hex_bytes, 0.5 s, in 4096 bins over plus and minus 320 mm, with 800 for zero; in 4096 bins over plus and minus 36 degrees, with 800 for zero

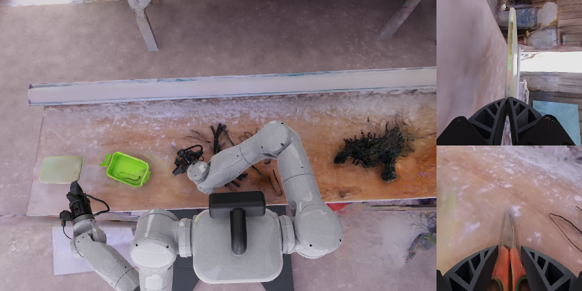R -177 1225 344, -46 71 54, 76 -1 65, 28. L -585 1143 214, -44 25 86, -11 -97 22, 8. Camera 1239, -2 95 31, 100 2 0

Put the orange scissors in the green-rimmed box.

81180480080C8147FEFFF800800800800800800FFF
